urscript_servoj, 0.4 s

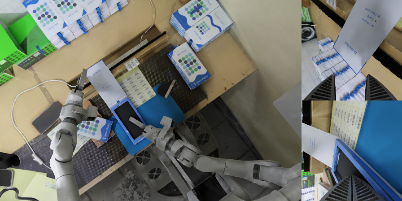R joints -93 -8 -46 -107 87 23 -35, 506 109 20, 80 34 -50, -46 -21 -87, 0. L joints -6 46 125 -63 22 -19 12, 776 178 150, 67 -53 -52, -11 62 -78, 59. Camera 393 86 1403, 10 -7 -99, -57 -82 0
servoj([-1.6308, -0.1451, -0.8011, -1.8611, 1.5171, 0.3944, -0.6053]) # right
rq_move(255) # right
servoj([-0.1069, 0.7980, 2.1835, -1.0927, 0.3909, -0.3374, 0.2014]) # left
rq_move(130) # left

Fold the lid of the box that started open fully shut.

servoj([-1.6307, -0.1442, -0.8032, -1.8581, 1.5174, 0.3954, -0.6066]) # right
servoj([-0.0607, 0.7683, 2.1746, -1.0468, 0.3937, -0.3155, 0.2593]) # left
rq_move(128) # left
